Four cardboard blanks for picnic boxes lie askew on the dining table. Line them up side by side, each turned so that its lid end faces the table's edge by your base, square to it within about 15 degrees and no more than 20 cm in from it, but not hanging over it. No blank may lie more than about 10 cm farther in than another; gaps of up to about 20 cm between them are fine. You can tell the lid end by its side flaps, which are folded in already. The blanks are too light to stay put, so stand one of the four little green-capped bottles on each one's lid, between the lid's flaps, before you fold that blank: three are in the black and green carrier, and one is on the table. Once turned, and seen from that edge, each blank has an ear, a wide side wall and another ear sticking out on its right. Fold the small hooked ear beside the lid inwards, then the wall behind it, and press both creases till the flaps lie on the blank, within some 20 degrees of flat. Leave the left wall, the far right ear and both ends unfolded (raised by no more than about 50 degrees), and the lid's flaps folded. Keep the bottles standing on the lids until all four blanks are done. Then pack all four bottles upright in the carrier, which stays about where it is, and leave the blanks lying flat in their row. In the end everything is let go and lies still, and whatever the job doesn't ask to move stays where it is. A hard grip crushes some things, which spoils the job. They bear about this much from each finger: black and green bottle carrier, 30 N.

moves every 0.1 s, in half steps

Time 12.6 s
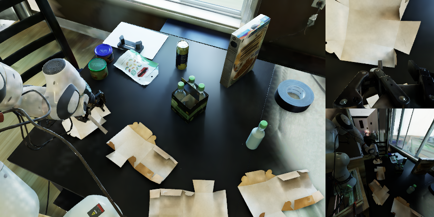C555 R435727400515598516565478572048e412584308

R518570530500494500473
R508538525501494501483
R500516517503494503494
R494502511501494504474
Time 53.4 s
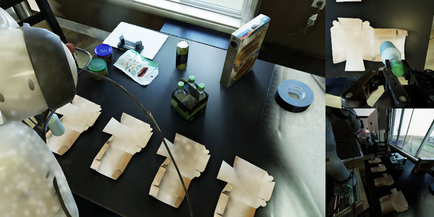C555 R396694383501600499460499408026e446561300

R501494501
R500494500
R500496500
R500496500
R501496499
R503496497
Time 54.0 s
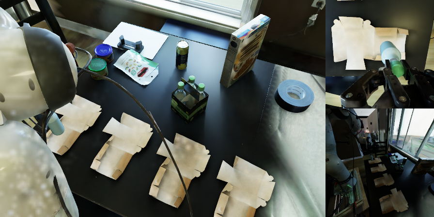C555 R396694383500600499460500408026e446561300

R503496497
R504498496
R503498494
R503500494
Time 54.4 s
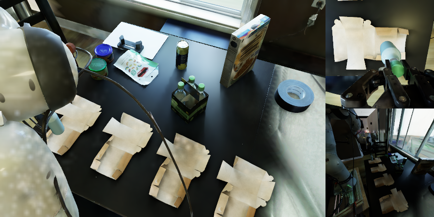C555 R396693383500600500460500408026e447561300

R501500496
hold
hold
hold
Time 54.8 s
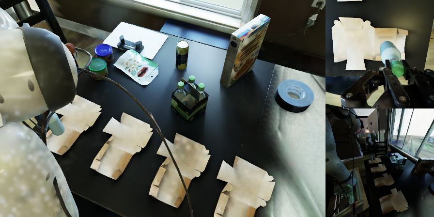C555 R396693383500600500460500408026e447560299

hold
R497518503501502501490
R493536504
R493554504
R494566506
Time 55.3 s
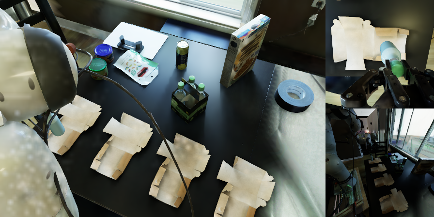C555 R396696383500600501460501408026e447561300

R493562507
R494552508
R493536510
R493522510
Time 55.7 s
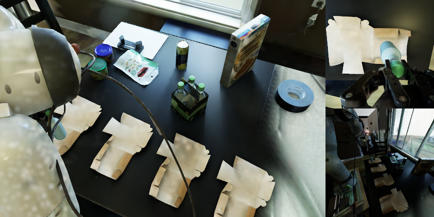C555 R396702382499600500460500408026e446563304

R493514510500504500522
R494510508500504500522
R496510507499502499522
R497512503497502497514
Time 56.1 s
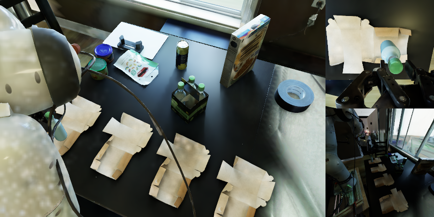C555 R396702382499600501460500408046e447563304

R530510487
R561508473
R600510459496502501487
R632510451496500510487
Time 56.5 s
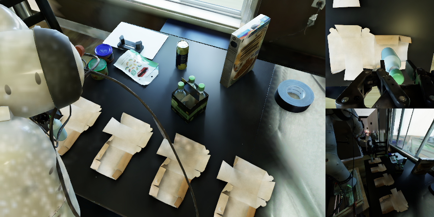C555 R404703380500600500458500409040e449562302

R640548468494500517464
R637586485493498524474
R610626517491498528466
R583656544490498533476
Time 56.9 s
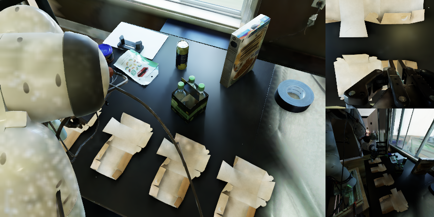C555 R426711378491600499458495409008e457562304

R539660554493498527486
R506654557493498521500
R477628545494498514500
R467602535496498510500
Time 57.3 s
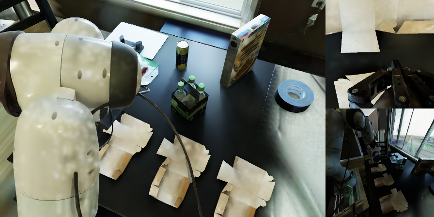C555 R431729383482598497459489410000e465574318

R467574530497498506500
R469554525
R470540524
R469534523
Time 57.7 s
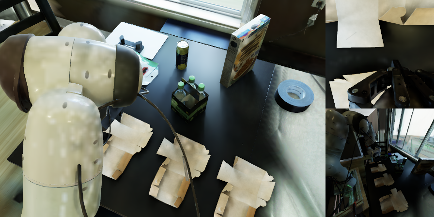C555 R426734386480598497460489409000e464579323

R467530521
R467530518
R469518517
R472508514494502497500
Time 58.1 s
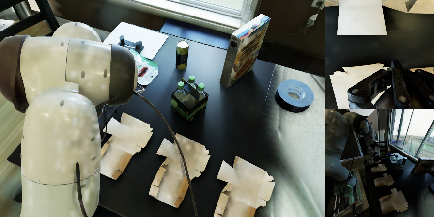C555 R422733389480598498461490408000e462580324

R466502514493502499500
R462498513493502499500
R455506517492502497500
R448514518492502497500
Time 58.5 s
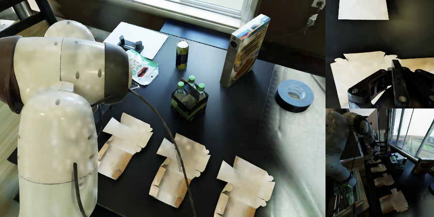C555 R417731392480598499461491408000e460580324

R450532518492502497500
R458552517492504497500
R476562510490504499500
R490568504490504499500
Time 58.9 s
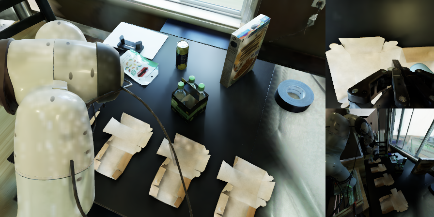C555 R411732394480598498461491408000e456582325

R500562503492502497500
R501554504493502499500
R499544504494502497500
R497536503
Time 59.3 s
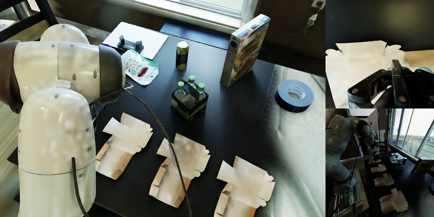C555 R411736394480598497460489409000e456585327

R510466521
R521398541
R523400534494500497500
R518424518493500499500
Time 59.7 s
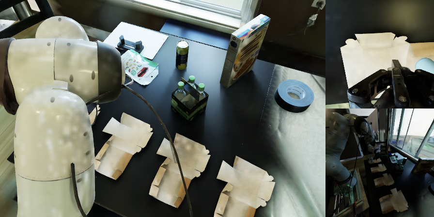C555 R413725401481598499460492409000e457581324

R510466496492500500500
R500504483490500501500
R496522476489500503500
R494524477489500503500
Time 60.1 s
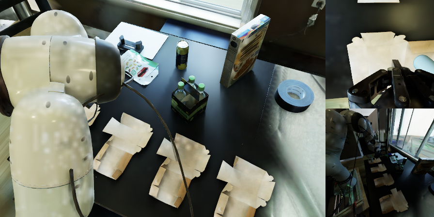C555 R415721401482598498460491409000e457578322

R494520486492500503500
R494514497
R496506504
R497502508
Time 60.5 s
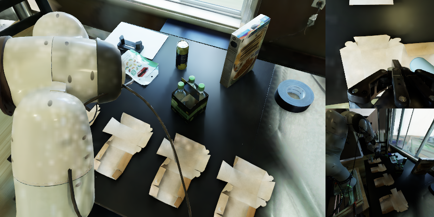C555 R414723398481598495460487409000e458579323

R497498508
R499498507
R499500504
hold
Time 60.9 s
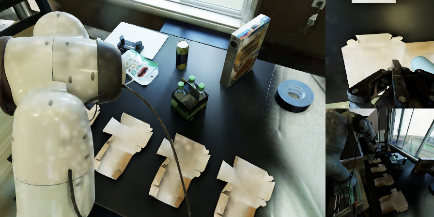C555 R414723399481598495460487409000e458579323

hold
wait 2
R526492463501496499500
R551484429501492499500
R592496414501492499500
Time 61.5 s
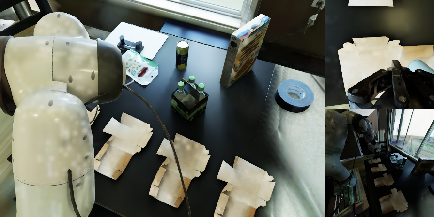C555 R416724396481598493463486408000e459579322

R627504413
R603520437
R565536458
R518542479
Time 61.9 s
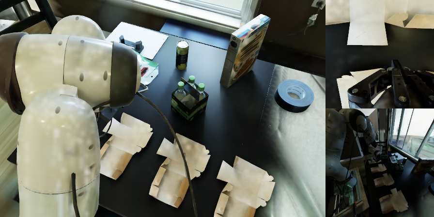C555 R430728388481598492463485408000e464577320

R487544493
R482548501
R484550507
R486542514
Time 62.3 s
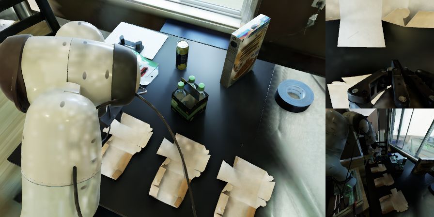C555 R427734386480598492464485408000e464580323

R486532517506502497500
R482520521506502497500
R477510523506502497500
R476504524506502497500
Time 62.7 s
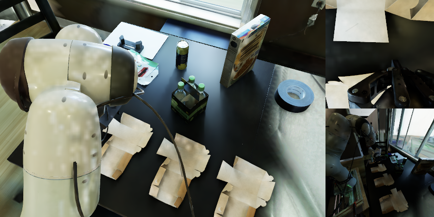C555 R424737388480598492466485407000e462583326

R474502523506504497500
R476490518504506496500
R477480517503506497500
R475474517501506496500
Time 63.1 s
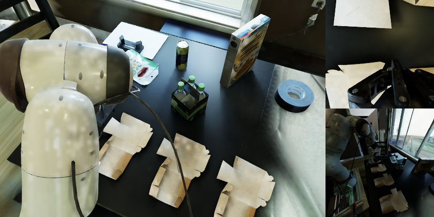C555 R420737390480598493466487407000e460584326

R472470517501504496500
R462478518501504496500
R455486520501504496500
R459504518500506497500
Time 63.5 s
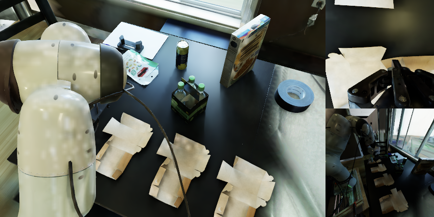C555 R413734393480598494466488407000e457584327

R466522517499506496500
R484534513499506496500
R497538508499506496500
R506532506500504497500
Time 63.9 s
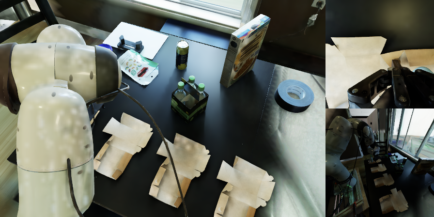C555 R409737394480598493466487407000e454587328

R507526507501504496500
R508520506501504496500
R508520506501504496500
R521452527501504496500
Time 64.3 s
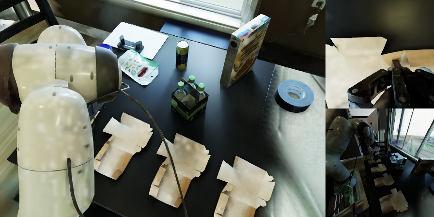C555 R409737394480598493466487407000e455587328

R531384548501504496500
R531388542501504496500
R528406526
R518444501
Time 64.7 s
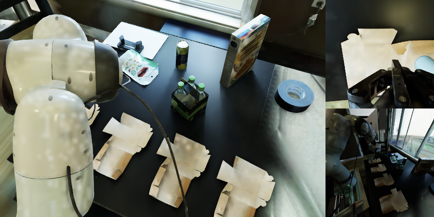C555 R411726402480598495465488407000e456583325

R511478486
R507494482
R510496484
R509492492
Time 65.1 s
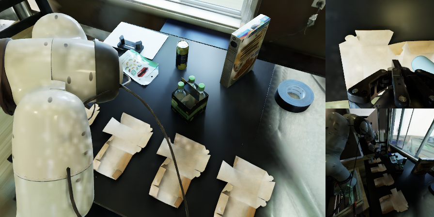C555 R412725400480598493465487407000e456581324

R508490500
R506490503
R503492503
hold
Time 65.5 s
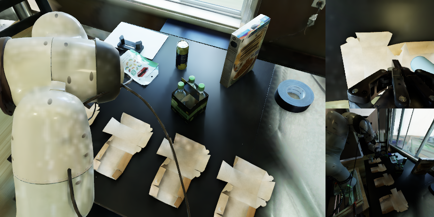C555 R413723400481598494464487408000e457580323

hold
R500504503
R500504503
R499504504
R499504504
R499504504
R500504503
R500504503
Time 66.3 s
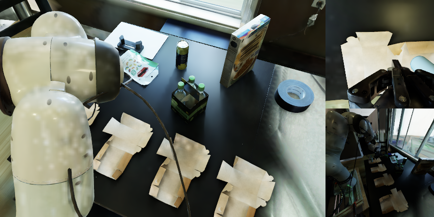C555 R413723400481598494464488408000e457579323

R500504503
R562514500
R626522499500496500500
R650542506
R647556512501494501500
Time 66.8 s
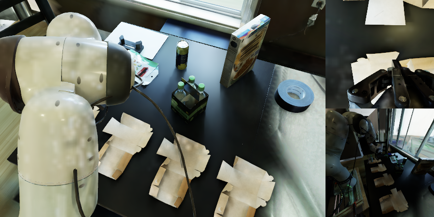C555 R428726400482598494463488408000e462580323

R586566513500494503500
R527574510500494503500
R487564513500492503500
R472552517501492501500
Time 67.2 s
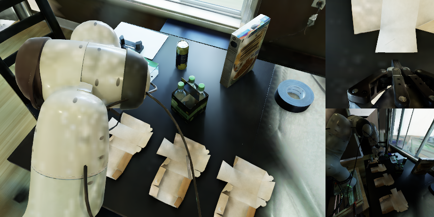C555 R436734400481598494463487408000e467585326

R472536523501492501500
R476524524503494500500
R480514525
R482510524
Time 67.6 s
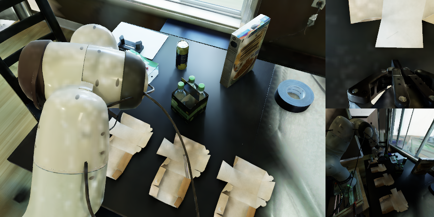C555 R433737401481598494464487407000e466588329

R480508523
R480508523
R479508521
R476508521
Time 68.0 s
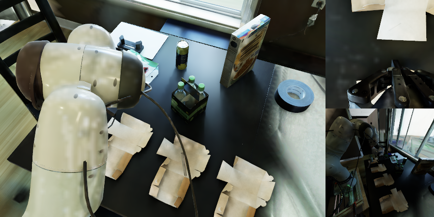C555 R430737403480598495465488407000e465589329

R473506521
R470504521
R470490521
R472476520
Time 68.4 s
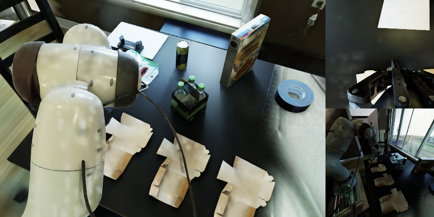C555 R426736405480598496465489407000e463589330

R466468520
R462462518494500497500
R450472518494500497500
R441484520494498497500
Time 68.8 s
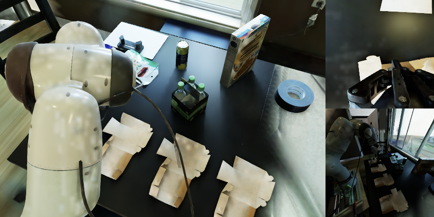C555 R420733408481598497465490407000e460589330

R441508520494498497500
R445530518493500499500
R465544515493500499500
R484550513
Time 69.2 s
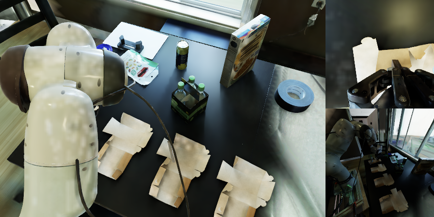C555 R412735409480598496465489407000e457591331

R499544510
R503536511
R503522511
R501520510
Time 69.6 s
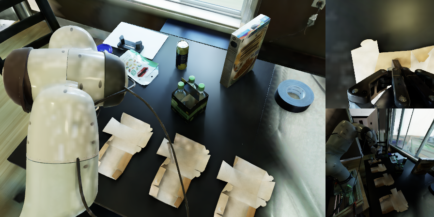C555 R412737409480598495465488407000e456593332

R503480508
R506440508
R508400506
R510368499
R509388492
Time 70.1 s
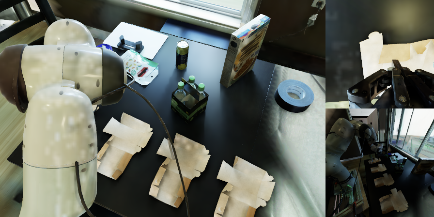C555 R413727413481598496465490407000e456589330

R507424482
R503462475
R500488472493500501500
R497496480
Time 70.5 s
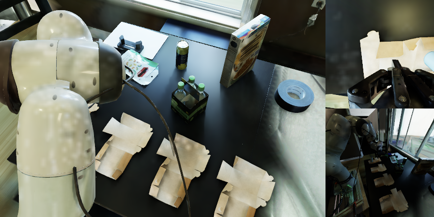C555 R414720411482598495466489407000e457584326

R496496490
R497492500
R499492504
R500492506
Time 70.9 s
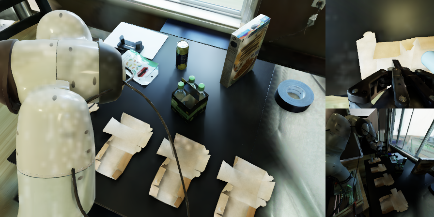C555 R414720409481598494465487407000e457583326

R499496504
hold
hold
hold
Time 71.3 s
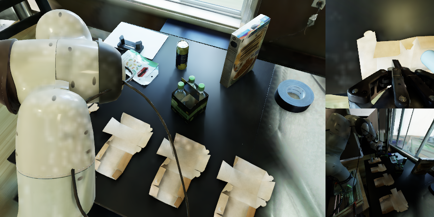C555 R414719410481598494465488407000e457583326

hold
hold
hold
hold
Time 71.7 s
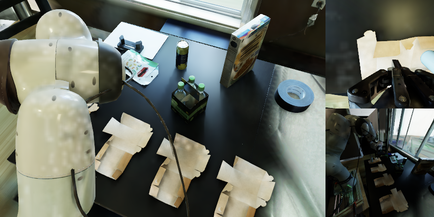C555 R414719410481598494466488407000e457583326

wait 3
R534486506499512499500
R566468507497524494500
R617440510494546492514
R653416509492566486510
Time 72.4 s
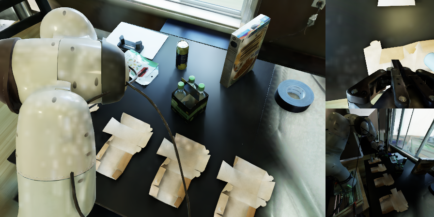C555 R423717412482598494455486412008e459581324

R665400505490580484515
R664396498489588483506
R657400493490592484514
R650406492490594484508
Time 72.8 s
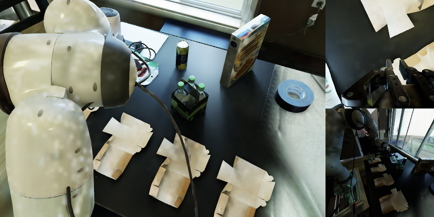C555 R449703415487599496422487439024e463573317

R647410492492594486514
R647414495493594487508
R650428497493596487513
R654440502493596487506
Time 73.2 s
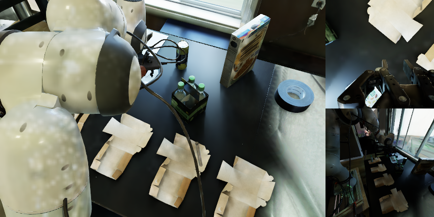C555 R473691415491600497403491480039e466569312

R660470507494600489507
R664496512496602487500
R667516514497604489500
R668528522497604489500
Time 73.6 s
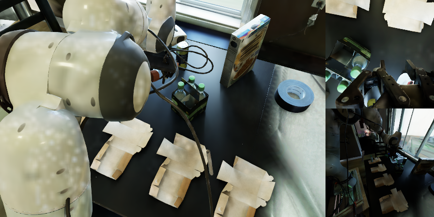C555 R498688414495600499404496529044e470569312

R653532526499600490500e520552551
R636530529499594490500e515554552
R585522528500572492500
R538514527499552493500
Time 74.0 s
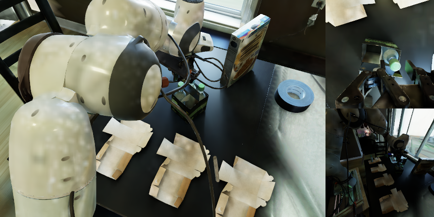C555 R518691415498600500424498565044e473574316

R506506523497532494500
R494502520497520494500
R497500514497514494500
R504500510499510496500
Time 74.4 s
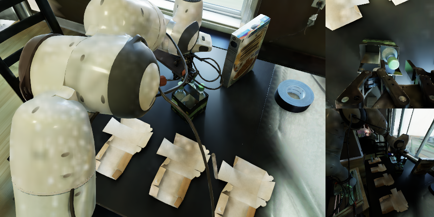C555 R517692417498600500429498570044e473575318

R508502509499510496500
R510502507499508496500
R504504507499506496500
R501504507
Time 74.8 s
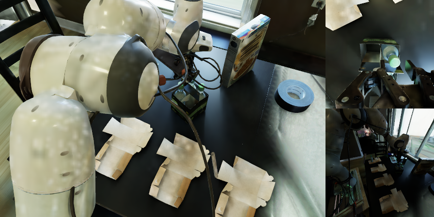C555 R518692417499600500431499573044e472576318

R499504504
R501502501
hold
R506498497
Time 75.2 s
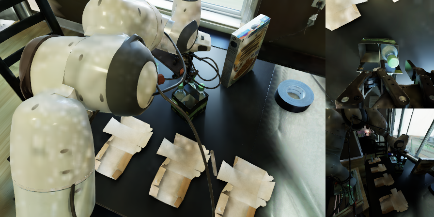C555 R518692418500600500432500573044e472577319

R503496497
R501498496
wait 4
R504526510500496500500
R506554523501494499500
R506570523503494500500
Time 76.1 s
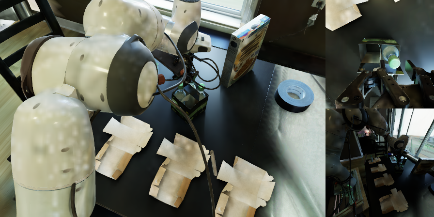C555 R518695418500600499432501573044e472578320

R507580524504494499500
R508566523506494500500
R510546521506496500500
R508524520507496501500
